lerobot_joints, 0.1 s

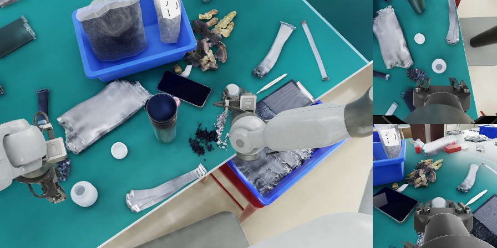R joints 11 38 -93 95 113 26 51, 573 -340 31, 73 -26 -64, -34 -94 0, 44. L joints 112 70 -46 -104 -71 21 29, 421 222 164, 0 1 -100, -100 0 0, 59. Camera 118 4 1064, 36 -14 -92, -37 -93 0
{"right_j1.pos": 11.4, "right_j2.pos": 38.0, "right_j3.pos": -93.1, "right_j4.pos": 95.3, "right_j5.pos": 112.6, "right_j6.pos": 26.4, "right_j7.pos": 50.9, "right_grip.pos": 49, "left_j1.pos": 112.4, "left_j2.pos": 70.3, "left_j3.pos": -45.6, "left_j4.pos": -104.1, "left_j5.pos": -70.6, "left_j6.pos": 21.1, "left_j7.pos": 29.2, "left_grip.pos": 66}

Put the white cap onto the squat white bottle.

{"right_j1.pos": 9.7, "right_j2.pos": 38.6, "right_j3.pos": -92.0, "right_j4.pos": 93.7, "right_j5.pos": 112.3, "right_j6.pos": 26.1, "right_j7.pos": 50.3, "right_grip.pos": 49, "left_j1.pos": 112.4, "left_j2.pos": 70.3, "left_j3.pos": -45.6, "left_j4.pos": -104.1, "left_j5.pos": -70.6, "left_j6.pos": 21.1, "left_j7.pos": 29.2, "left_grip.pos": 65}
